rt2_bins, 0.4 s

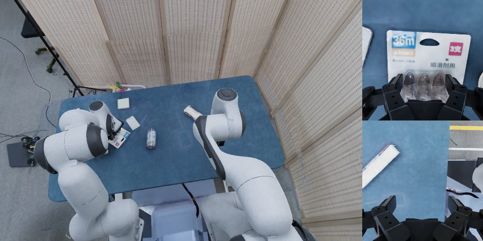R 324 -241 296, -3 -2 -100, -100 -5 3, 85. L 520 332 19, -1 0 -100, -82 57 0, 66. Camera -83 -47 1224, 48 -3 -88, -9 -100 -1

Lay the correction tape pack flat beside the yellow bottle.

0 128 128 128 128 128 128 0 128 128 128 128 128 128 0
